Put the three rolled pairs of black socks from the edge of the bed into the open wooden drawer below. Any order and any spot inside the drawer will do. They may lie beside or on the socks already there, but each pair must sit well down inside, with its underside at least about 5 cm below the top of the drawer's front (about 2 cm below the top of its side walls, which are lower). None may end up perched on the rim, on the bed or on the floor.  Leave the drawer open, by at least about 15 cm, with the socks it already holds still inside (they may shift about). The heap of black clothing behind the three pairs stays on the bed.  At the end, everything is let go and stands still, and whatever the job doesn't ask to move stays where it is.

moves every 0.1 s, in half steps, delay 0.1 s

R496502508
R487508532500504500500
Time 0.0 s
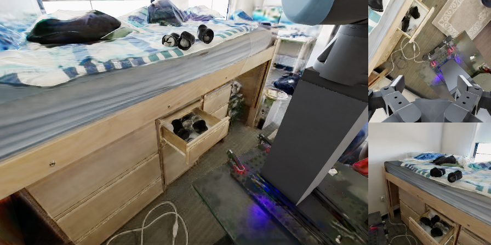C536 R552469417502600494599498485085

R473516565502510500500
R456530599502514500500
R439548623502518500500
R421570640502520500500
R407592648504522500500
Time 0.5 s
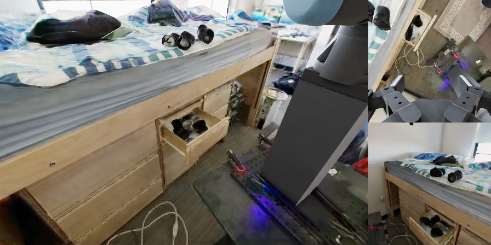C536 R544475436501600496597498476085

R395614646504522500500
R389634638502524500500
R385648621502524500500
R388654602502522500500
R398650578502518500500
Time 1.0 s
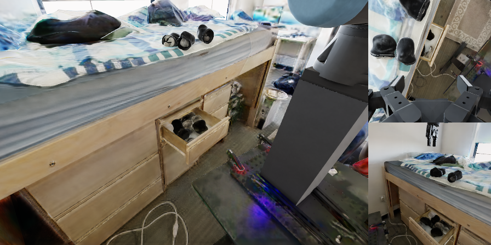C536 R520502467500600499591499458085

R415634558502516500500
R435610537500512500500
R458570519500508500500
R480534506
R494510498
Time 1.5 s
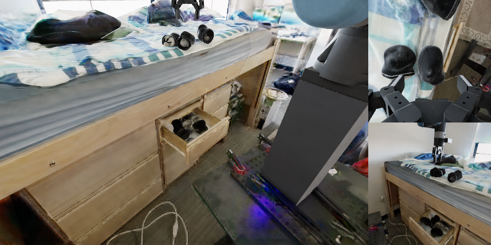C536 R504526478500600500586500449085

R500504498
R500504498
R500504498
R500504498
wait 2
R506512496500496500500
R510522494500494500500
R512530494500492500500
R510532496500492500500
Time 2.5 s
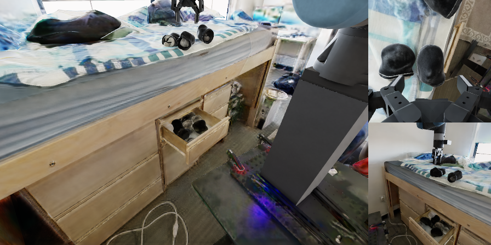C536 R505529478500600500587500452085

R508534498500490500500
R506534498500490500500
R506534500500494500500
R504534500
R504534502
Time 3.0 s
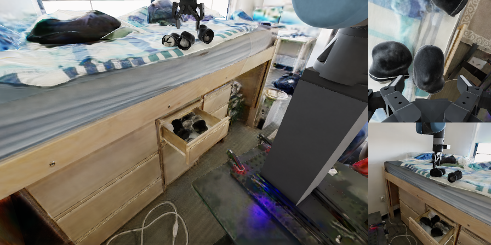C536 R506536477500600500590500457085

R504534500
R504534500
R504534500
R504532500
R504534500
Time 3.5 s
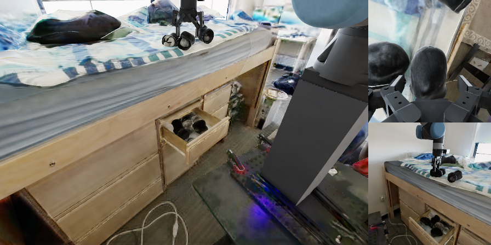C536 R506543477500600500590500457085

R504528500
R504522500
R504512500498500500460
R504508500498500500460
R504504500500500500460
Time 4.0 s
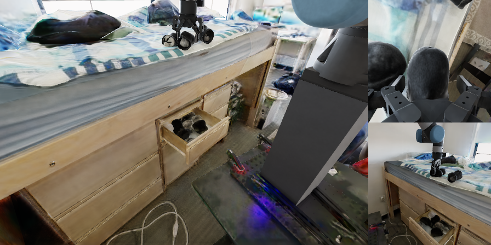C536 R506548477500600500590500457076

R502502502500500500460
R502502502500500500460
R502502500500500500460
R502496500500500500460
R502492500500500500460
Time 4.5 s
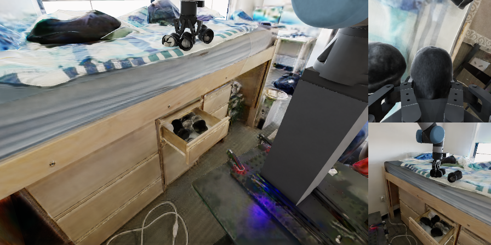C536 R506548477500600500590500457045

R502480500
R502470500
R504464498
R504464498
R508464496
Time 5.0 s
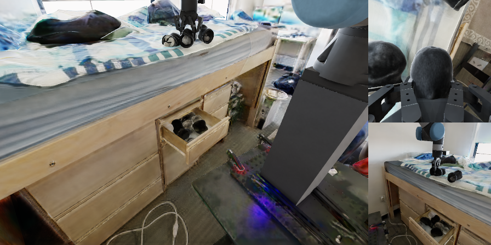C536 R506544476500600500590500457045

R510464494
R512466490
R512470488
R508480492
R504488498
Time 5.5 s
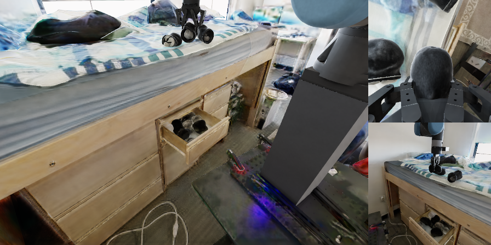C536 R508538474500600500590500457045

R502494502
R502494502
R500496502
hold
hold
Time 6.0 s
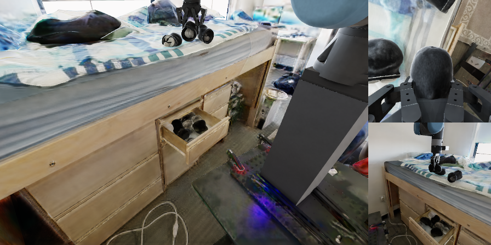C536 R509537474500600500590500457045

hold
R512500496500506500490
R548502479500522500490
R593506456500546500490
R632510429500566500490
R648514407500578500490
R646516391500582500490
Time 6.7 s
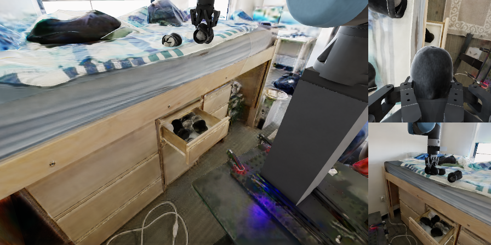C536 R526539465500600500574500433045

R626516387500578498490
R598514402500564498490
R561510433500542500490
R527506469500518500490
R506502492
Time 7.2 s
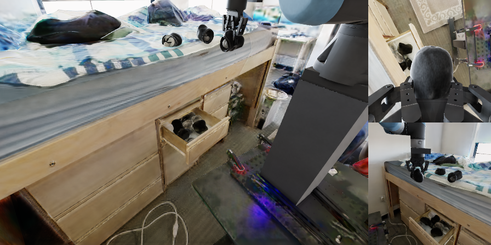C536 R549541445500600499534499406045

hold
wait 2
R498506502500502500490
R494518516500508500490
R489536534500518500490
R483558552500526500490
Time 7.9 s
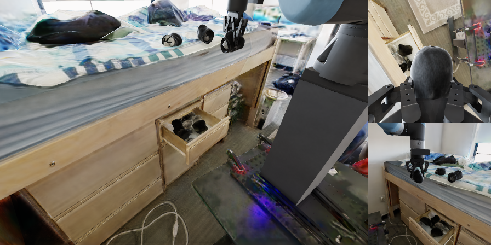C536 R549543446501600499530499405045

R479580562500534500490
R476604571500540500490
R472628573500546500490
R468650571500550500490
R467670561500554502490
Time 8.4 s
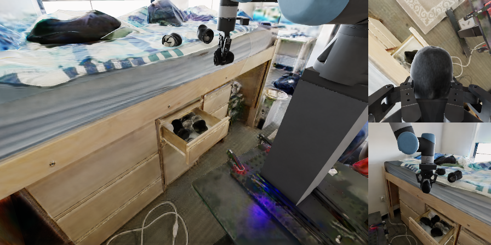C536 R544564460501600500501500400045

R469684547500556502490
R471696529500556500490
R474702511500556500490
R478702492500554500490
R483692476500550500490
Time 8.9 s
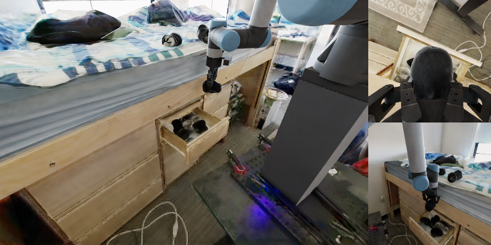C536 R538606469500600500458500409045

R487678464500544500490
R493656458500538500490
R495628458500532500490
R497598462500524500490
R497562472500516500490
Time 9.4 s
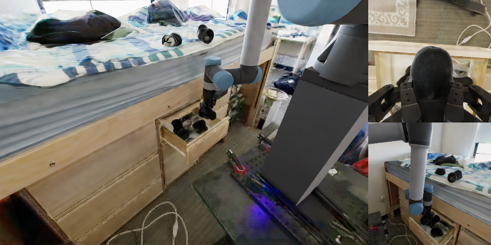C536 R536642462500600500432500427045

R500528486500506500490
R498508494
hold
hold
hold
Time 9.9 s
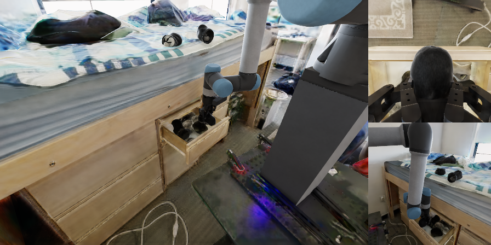C536 R536647459500600501428500430045

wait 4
R492504508502500502490
R484506516504500504490
R479508524506500506490
R478510522506500506490
R480514522506500506490
R480516520504500506490
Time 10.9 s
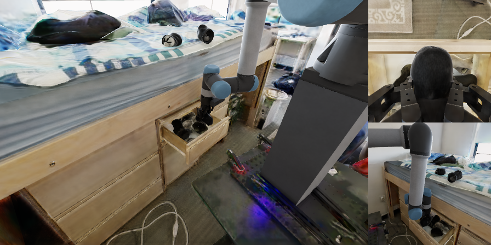C536 R532649463497600504429500430045

R482520518504500508490
R482520516506500508490
R486524514506502506490
R488526514506502506490
R490530510506500506490
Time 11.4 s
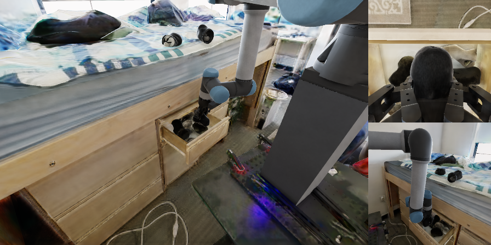C536 R528653467492599508428500430045

R490530508506500506490
R494530508506500506490
R494530508506500506490
R496532504506500508490
R498532504506500506490
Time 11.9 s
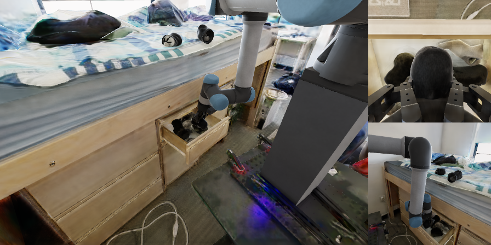C536 R526660469487598513428500430045

R500532502506500506490
R500530504506500506490
R502530502
R502532502
R502532502
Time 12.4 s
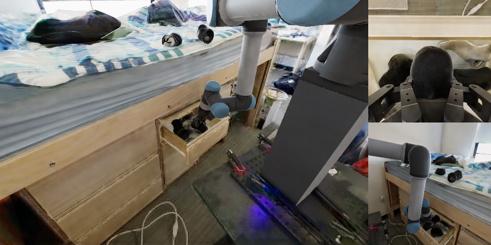C536 R526667469483597517429500430045

R502532502
R502532500
R502532500
R502526500
R502520500
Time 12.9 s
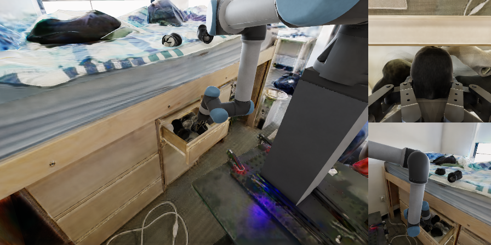C536 R526674469483597517429500430045

R502512500
R502508500
R502504500500500500528
R502502500500500500528
R502500500500500500528
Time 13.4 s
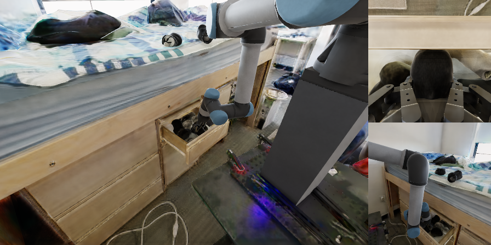C536 R526676469483597517429500430048

R502500500500502500521
R502498500500502500510
R502494502
R502484500498500498500
R502472502
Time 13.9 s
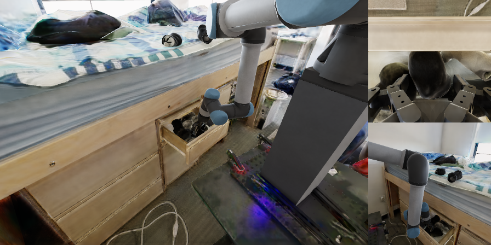C536 R526676469483597517428500430073

R504466500496500496500
R504464500
R506466498496500496500
R506466496
R508466496498500496512
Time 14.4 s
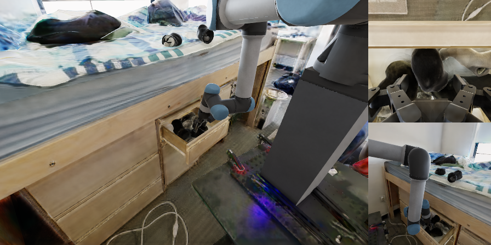C536 R527670467486598514428499430073

R508466496498500496512
R510466496496500496511
R510468494
R510468492498500498500
R512468494498500496500
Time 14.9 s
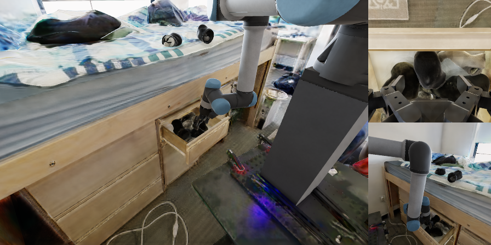C536 R529664465488599511428499430084

R512468494
R512468494496500496500
R512470492
R514470492496500496500
R510480496
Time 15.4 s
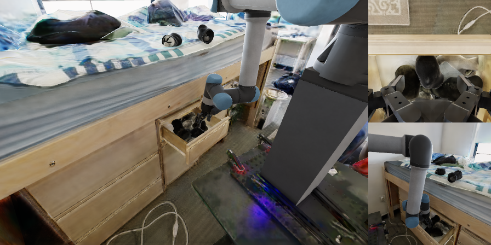C536 R532658462491599508428499430084

R504488502
R500494506
R500494506
R500496504
hold
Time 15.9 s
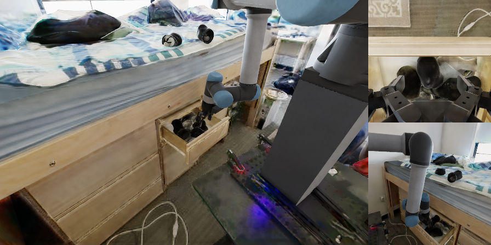C536 R533656462491599508428499430084

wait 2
R500492504500502500500
R500470512500508500500
R499436524498516500500
R499398534496524500500
R501368538494532500500
R503342534494538498500
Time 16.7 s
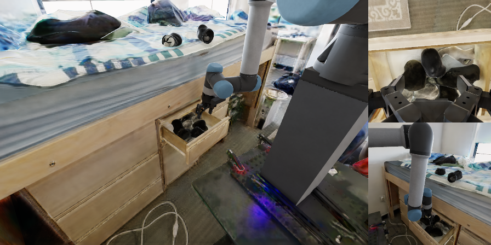C536 R533643466492599507421498438084

R507322526494544498500
R510310512494546498500
R514304496494548498500
R516304478494550498500
R519312460494550498500
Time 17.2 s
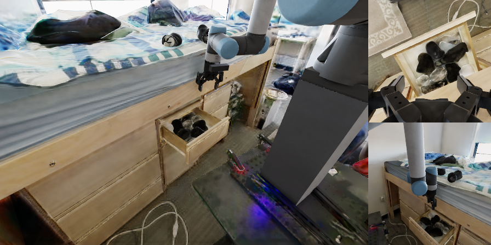C536 R535602469496600504405497469084

R523326443494548498500
R525344433496544496500
R524364429496542496500
R522388431496538496500
R519414438496530498500
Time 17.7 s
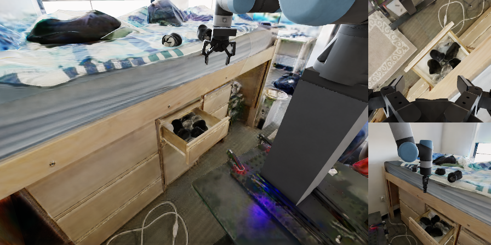C536 R540566456499600501400499505084

R515438450498522498500
R509464466500514500500
R506484484500506500500
R502498496
hold
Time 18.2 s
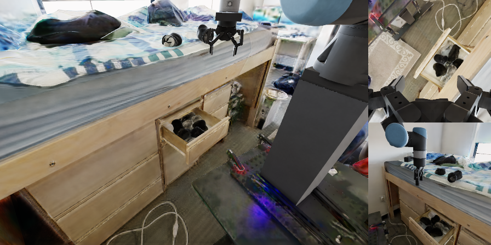C536 R543555448500600500402500518084

hold
hold
R494498508500502500500
R477494533500508500500
R451484563500518500500
R424474592500526500500
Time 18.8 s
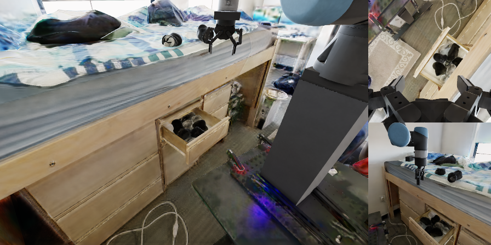C536 R541554451500600500402500521084

R402462608500532500500
R383452617500536500500
R366442613500540500500
R356434601498542500500
R356430585498540500500
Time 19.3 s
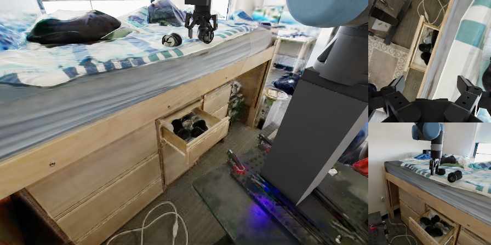C536 R517543476500600500412500547084

R363432567500536500500
R381438549500530500500
R405452530500524500500
R438470515498516500500
R470490503500506500500
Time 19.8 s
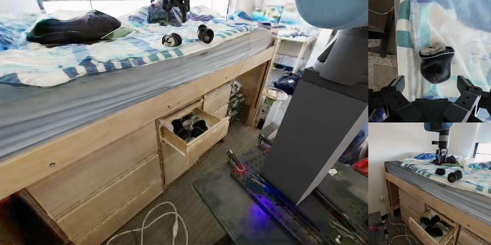C536 R491528489500600500426500567084

R490502498
R496506496
R496504498
R496504498
R496504498
R498502498
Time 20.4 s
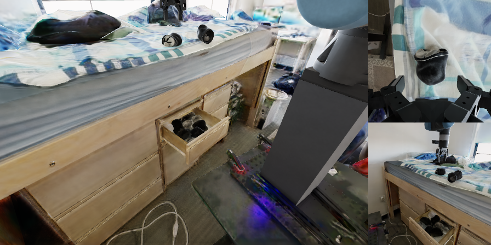C536 R488528489500600500427500568084

hold
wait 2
R498512500
R498524500498502498500
R498534500
R498534498
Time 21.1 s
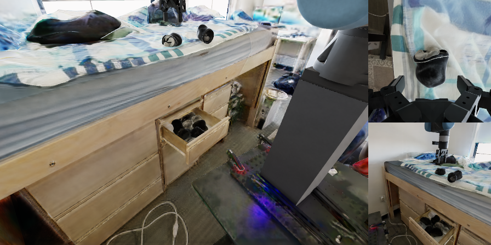C536 R488530489500600500427500569084

R498534500
R500534498
R502536498500502500500
R502536498
R502536500
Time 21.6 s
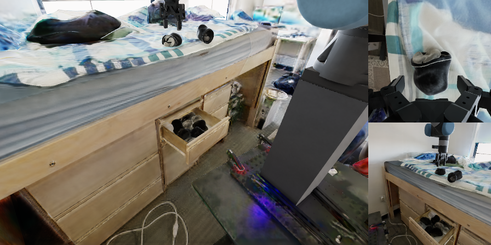C536 R488538489500600500428501569084

R502536500
R502536498
R502536498
R502536498
R502536498
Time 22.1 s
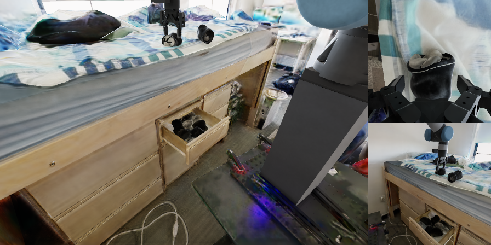C536 R488545489500600500428500569084

R502528498
R502522498
R502512498500502500460
R502510498500502500460
R502506498500502500460
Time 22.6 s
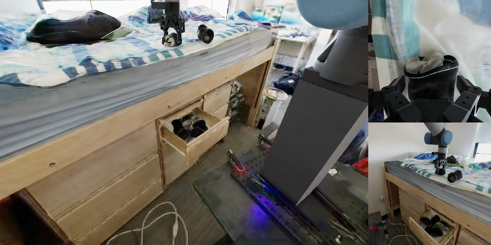C536 R488550489500600500428500570076

R502504498500500500460
R502504498500500500460
R502504498498500500460
R502500498498500500460
R502494498
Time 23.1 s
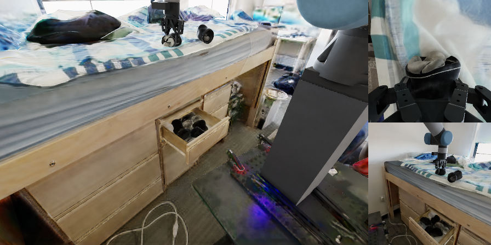C536 R487550489500600500429500570057

R502482500
R502472500
R500462502
R500460504
R500458504
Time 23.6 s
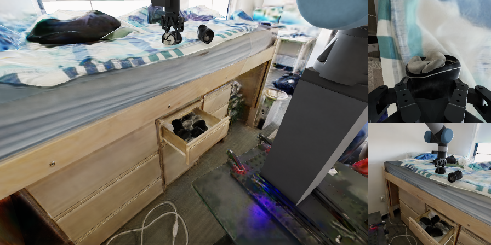C536 R488547488500600498428501570057

R500458504
R498456506
R498454506
R498466506
R500478506
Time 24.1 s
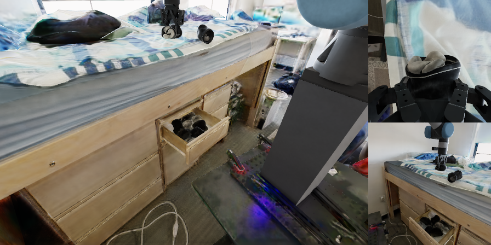C536 R488540488501600498428502570057

R498488506
R498488506
R500492504
R500496502
hold
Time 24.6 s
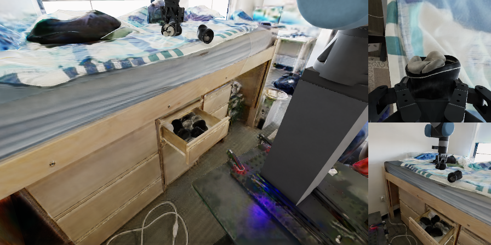C536 R488538489500600499428501570057

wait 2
R512498492500498498490
R541498469498488496490
R581496436494476492490
R618498401490464490490
R639498373486458488490
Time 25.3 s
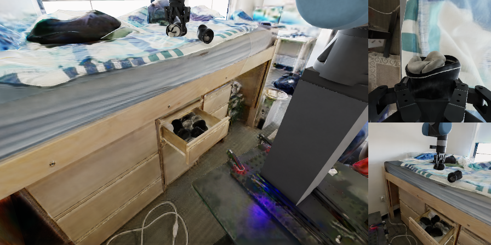C536 R497537482503600497422504563057

R649502353482454488490
R645504347482454490490
R629508353482458492490
R601508376486466494490
R564506419490478496490
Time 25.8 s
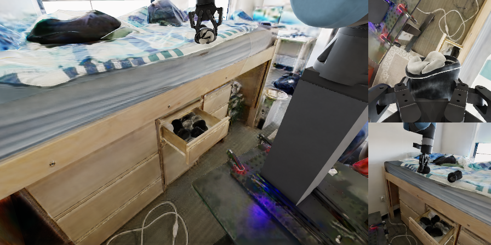C536 R527538450513598487407517532057

R529504461494490498490
R510502490
hold
hold
hold
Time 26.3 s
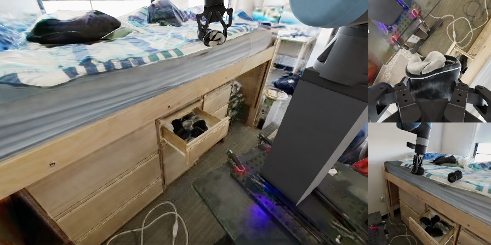C536 R533538442515598484405519525057

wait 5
R498510504500498502490
R492532514500490504490
R485566530500480506490
R477602543498468508490
R471636549498458510490
R469662547498450512490
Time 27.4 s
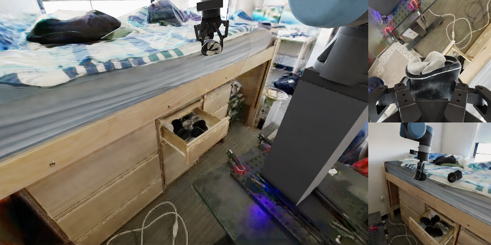C536 R531551448514598486402515511057

R471686539500444512490
R475700527500442514490
R478710508500440514490
R486710490500440514490
R493702474502442512490
